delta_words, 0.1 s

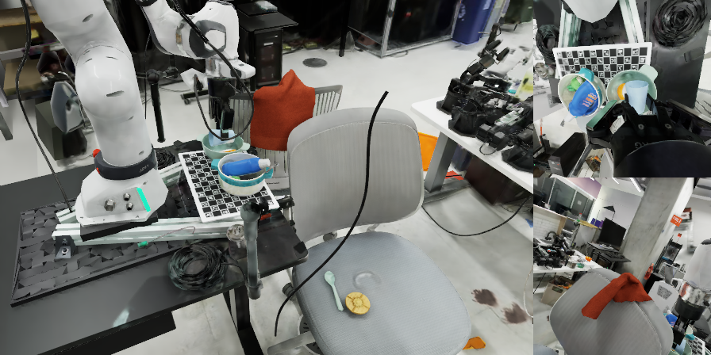R -130 597 938, -5 98 -22, -37 18 91, 42. Camera 849, 0 63 78, 100 0 0

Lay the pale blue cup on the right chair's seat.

R right 7 up 57 away 7 ccw 1 close 40
